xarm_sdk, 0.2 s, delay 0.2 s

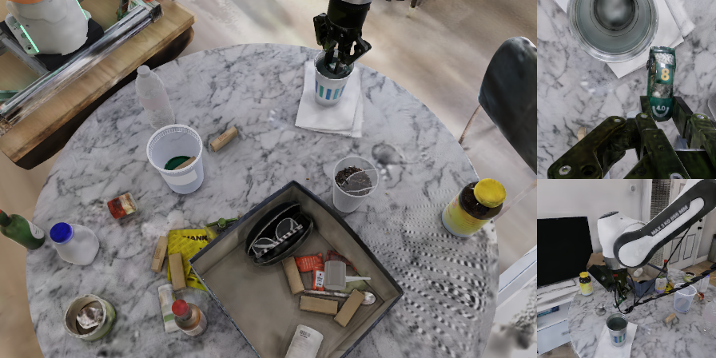R 611 296 205, 2 -15 -99, 99 -12 4, 27. Camera 914 -271 897, -29 34 -89, 76 65 0
arm.set_servo_cartesian([610.9, 295.8, 205.5, 177.5, 8.2, 82.5])
arm.set_gripper_position(259)

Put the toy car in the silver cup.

arm.set_servo_cartesian([586.3, 330.4, 214.6, 178.9, 13.4, 86.1])
arm.set_gripper_position(0)
